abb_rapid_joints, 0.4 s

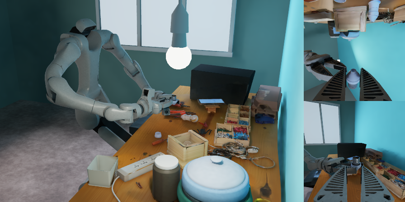R joints -54 -68 -54 -95 62 14 50, 514 -48 226, 24 96 -13, 97 -24 1, 43. L joints 73 47 53 -88 132 43 20, 538 3 207, 60 -76 25, 79 62 0, 41. Camera 1074 -1590 828, -36 87 -34, 92 39 0
T_ROB_R: MoveAbsJ [-53.7,-68.2,-53.8,-95.3,62.3,13.9,50.3], vmax, fine, tool0;
T_ROB_R: g_MoveTo 42.8;
T_ROB_L: MoveAbsJ [73.0,46.7,52.7,-87.6,132.2,42.7,20.1], vmax, fine, tool0;
T_ROB_L: g_MoveTo 40.9;

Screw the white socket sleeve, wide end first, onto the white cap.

T_ROB_R: MoveAbsJ [-60.6,-76.2,-50.6,-104.7,55.3,6.9,42.3], vmax, fine, tool0;
T_ROB_R: g_MoveTo 49.7;
T_ROB_L: MoveAbsJ [70.7,46.7,53.1,-82.4,125.3,43.5,32.0], vmax, fine, tool0;
T_ROB_L: g_MoveTo 25.7;
